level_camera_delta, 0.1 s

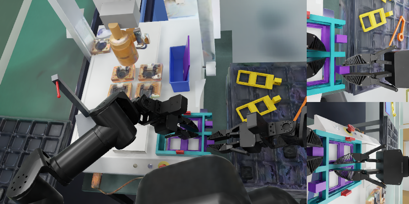R 27 933 349, -90 42 8, 9 1 100, 16. L -34 929 389, 63 77 -6, -11 1 -99, 11. Camera 967, -15 86 48, 98 18 0

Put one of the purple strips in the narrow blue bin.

R533500496500501500484 L499501502501499500489
